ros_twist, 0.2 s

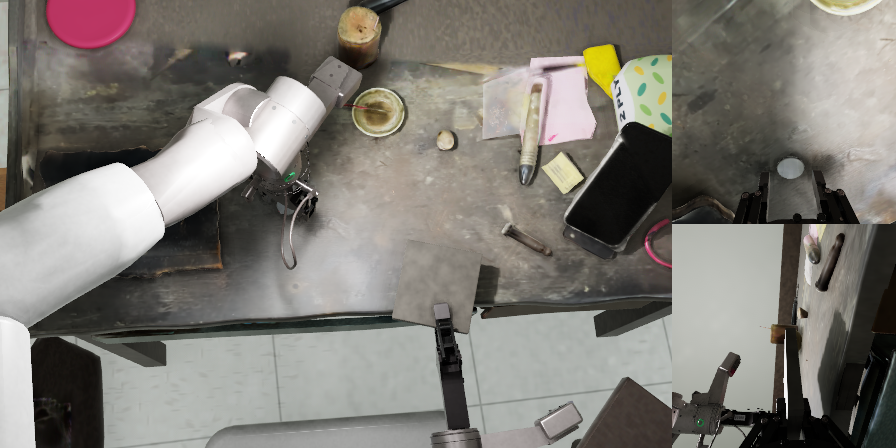R 314 -131 41, 100 5 0, 1 -6 -100, 12. L 471 53 23, -1 0 -100, -58 -81 0, 40. Camera 162 6 1023, 27 -2 -96, -6 -100 0

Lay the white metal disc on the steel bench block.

right_twist: {linear: {x: 0.000, y: 0.038, z: 0.131}, angular: {x: -0.44, y: -0.03, z: -0.01}}
right_gripper: {position: 0.000}
left_twist: {linear: {x: 0.000, y: 0.000, z: 0.000}, angular: {x: 0.00, y: 0.00, z: 0.00}}
left_gripper: {position: 0.040}
